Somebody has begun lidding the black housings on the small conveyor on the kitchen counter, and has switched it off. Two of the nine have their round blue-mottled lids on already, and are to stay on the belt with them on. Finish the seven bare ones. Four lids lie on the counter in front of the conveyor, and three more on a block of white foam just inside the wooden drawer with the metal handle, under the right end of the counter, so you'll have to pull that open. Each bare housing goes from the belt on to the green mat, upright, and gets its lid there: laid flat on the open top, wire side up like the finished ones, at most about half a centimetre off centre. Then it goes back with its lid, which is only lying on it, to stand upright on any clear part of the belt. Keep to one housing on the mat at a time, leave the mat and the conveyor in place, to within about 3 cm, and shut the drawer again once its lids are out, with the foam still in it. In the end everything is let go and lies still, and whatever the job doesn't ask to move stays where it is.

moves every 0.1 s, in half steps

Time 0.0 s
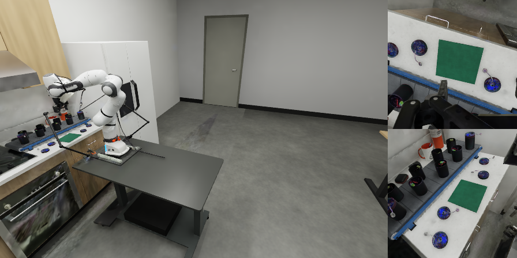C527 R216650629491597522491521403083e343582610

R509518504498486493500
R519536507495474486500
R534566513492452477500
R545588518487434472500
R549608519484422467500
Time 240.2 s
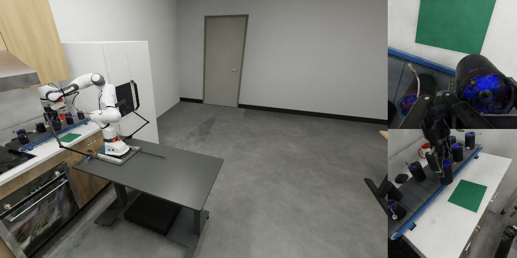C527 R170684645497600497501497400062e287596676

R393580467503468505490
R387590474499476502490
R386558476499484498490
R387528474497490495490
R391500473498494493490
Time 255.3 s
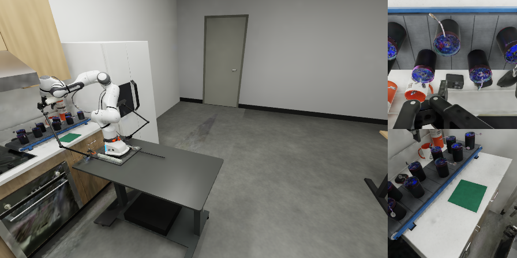C527 R160655656463592516462501407083e301592676

hold
hold
hold
hold
hold
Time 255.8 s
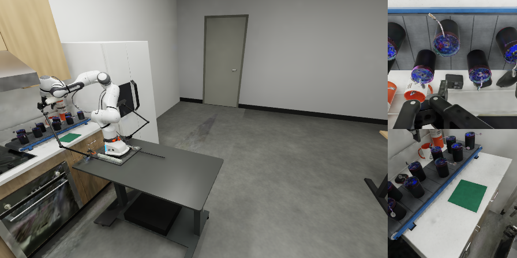C527 R160655655463592515462500407083e301592676

hold
hold
hold
hold
hold
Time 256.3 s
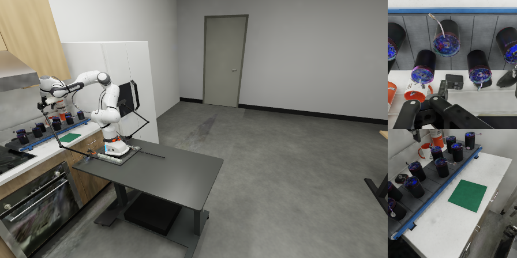C527 R160656655463592515462500407083e301592676

hold
hold
hold
hold
hold
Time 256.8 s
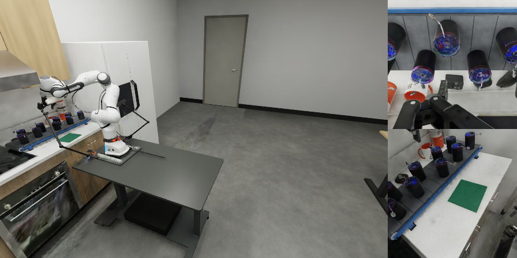C527 R160656655463592515462500407083e301592676

done
